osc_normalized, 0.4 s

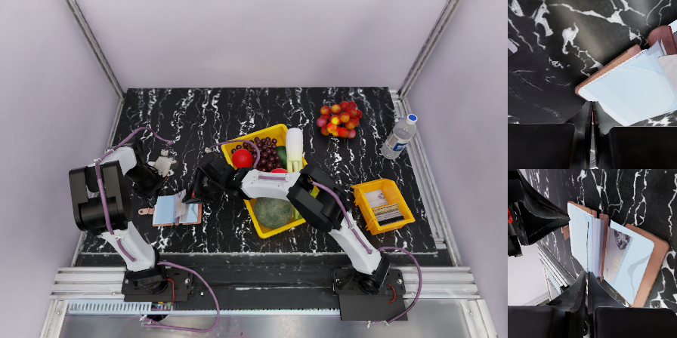R 246 241 59, 17 78 -60, 6 -62 -78, 0. L 253 360 15, 1 -18 -98, -54 -83 15, 0. Camera -172 14 963, 50 1 -86, 0 -100 -1

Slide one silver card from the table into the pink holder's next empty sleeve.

[0.007, -0.006, -0.027, 0.004, 0.003, -0.003, 1.00, 0.006, -0.012, -0.004, -0.016, -0.001, -0.001, 1.00]
